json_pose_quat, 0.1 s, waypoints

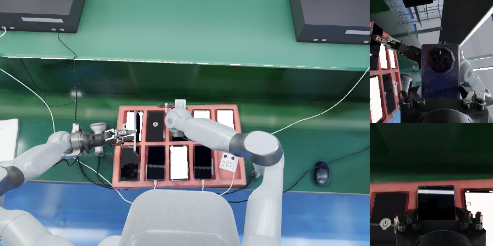R 682 -6 64, 52 3 -86, 5 -100 -1, 78. L 495 151 253, 19 -98 5, -17 2 99, 78. Camera -6 -39 1314, 47 0 -88, 4 -100 1
{"right": {"position": [0.682, -0.006, 0.064], "rotation": [0.010, -0.963, -0.026, -0.269], "gripper": 0.078}, "left": {"position": [0.495, 0.151, 0.253], "rotation": [0.713, 0.690, 0.008, 0.127], "gripper": 0.078}}

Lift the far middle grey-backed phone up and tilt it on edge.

{"right": {"position": [0.679, -0.004, 0.048], "rotation": [0.009, -0.965, -0.033, -0.259], "gripper": 0.037}, "left": {"position": [0.495, 0.151, 0.254], "rotation": [0.712, 0.691, 0.006, 0.126], "gripper": 0.037}}
